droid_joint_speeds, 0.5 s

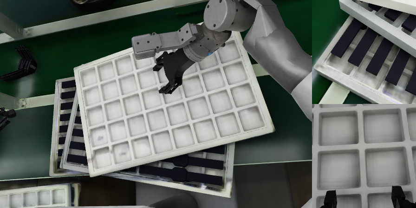R joints 41 46 -53 -92 15 14 69, 372 -73 151, -11 70 -71, 98 19 3, 57. L joints 44 62 -33 -96 -34 4 -66, 329 375 157, 41 -67 -62, -85 -52 1, 0. Camera 126 -213 755, 28 24 -93, -4 -96 -26

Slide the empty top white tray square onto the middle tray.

[0.01, -0.01, -0.19, 0.15, 0.04, -0.18, -0.14, 0.75, 0.00, 0.00, 0.00, 0.00, 0.00, 0.00, 0.00, 1.00]
